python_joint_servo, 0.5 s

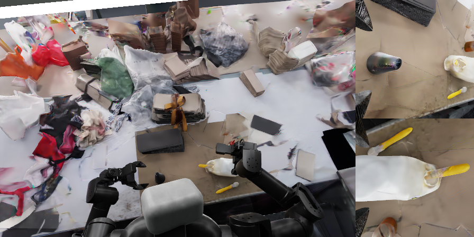R joints -22 -66 35 -128 29 60 93, 353 -344 157, 0 0 -100, 98 -20 0, 92. L joints 17 27 0 -131 -21 32 -80, 313 137 123, 14 -69 -71, -98 -19 -2, 92. Camera 57 -19 1247, 48 -2 -88, -4 -100 0
right.servo_j([-0.381, -1.153, 0.605, -2.234, 0.506, 1.042, 1.617])
right.gripper.move(0.092)
left.servo_j([0.288, 0.479, 0.008, -2.283, -0.371, 0.554, -1.402])
left.gripper.move(0.092)

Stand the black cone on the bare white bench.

left.servo_j([0.238, 0.418, -0.150, -2.163, -0.430, 0.521, -1.302])
